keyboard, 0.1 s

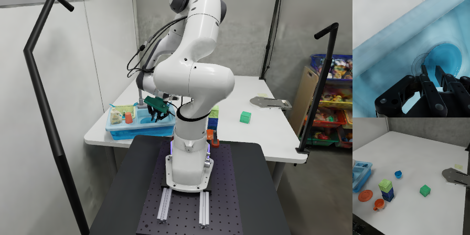R -127 658 1109, -31 94 12, -86 -33 38, 23. Camera 725, 0 50 87, 100 0 0

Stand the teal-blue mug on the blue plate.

> x1
